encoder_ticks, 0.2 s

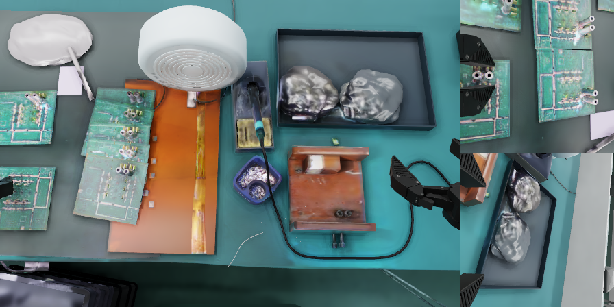R joints 5 -15 -20 -139 11 74 49, 476 -333 120, 77 23 -60, 28 -96 -1, 108. L joints -117 94 -132 -108 103 42 22, 422 449 23, 42 0 -91, 0 -100 0, 26. Camera 273 -3 753, 28 0 -96, 1 -100 1
2105,1883,1816,463,2169,2894,2601,108,717,3119,541,814,3215,2526,2300,26

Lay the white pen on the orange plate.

2105,1883,1816,463,2169,2894,2601,108,694,3142,576,796,3244,2575,2336,27
